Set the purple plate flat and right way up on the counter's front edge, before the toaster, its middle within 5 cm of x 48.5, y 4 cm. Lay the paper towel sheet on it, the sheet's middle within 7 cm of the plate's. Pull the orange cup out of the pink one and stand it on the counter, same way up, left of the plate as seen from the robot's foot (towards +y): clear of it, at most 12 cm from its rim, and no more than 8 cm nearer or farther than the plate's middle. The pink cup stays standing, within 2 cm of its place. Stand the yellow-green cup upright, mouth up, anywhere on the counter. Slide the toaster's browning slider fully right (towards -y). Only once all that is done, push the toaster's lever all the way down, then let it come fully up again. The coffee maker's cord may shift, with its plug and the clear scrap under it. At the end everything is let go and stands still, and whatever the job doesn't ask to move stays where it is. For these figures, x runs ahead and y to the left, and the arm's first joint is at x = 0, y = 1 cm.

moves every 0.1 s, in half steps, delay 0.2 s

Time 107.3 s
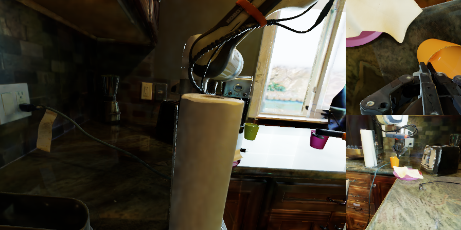C513 R514559380498600492478492403004e599429330

R497506505
R498506508
R499504506
R497504505
R497504505
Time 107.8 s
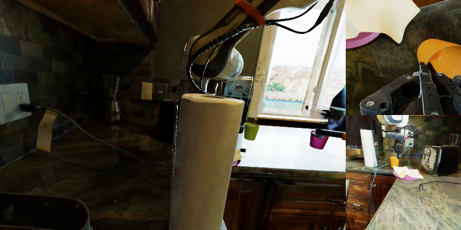C513 R514559380497599490477490403004e599429330

R499504506
R499504504
hold
hold
hold
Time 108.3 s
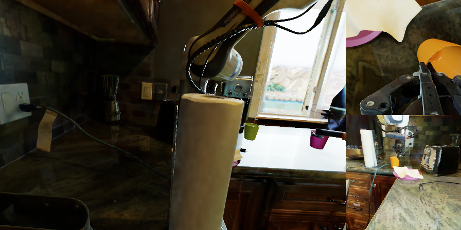C513 R514559380497599490477490403004e598429331

R502502500498500500514
R502502500498500500514
R502500500498500498513
R500494500
R498468502
R498446500
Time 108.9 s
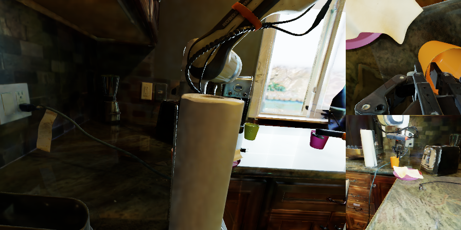C513 R514561380498599489477489403018e598430331

R507418514504504503500
R521396527505510505500
R539400547509518508500
R552412562510524510500
R558432563511526508500
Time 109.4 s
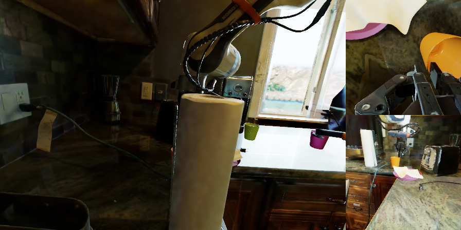C513 R512553386493600493474491404018e600429330

R561446562512528511500
R559454561514530511500
R553458558516528513500
R553458560516528513500
R554456563518530514500
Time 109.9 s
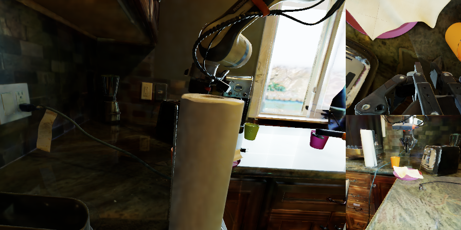C513 R519544402486599501460495408018e606427329

R553456558516528513500
R553454560515530515500
R553454560515530515500
R549456557515528515500
R542464552514526513500
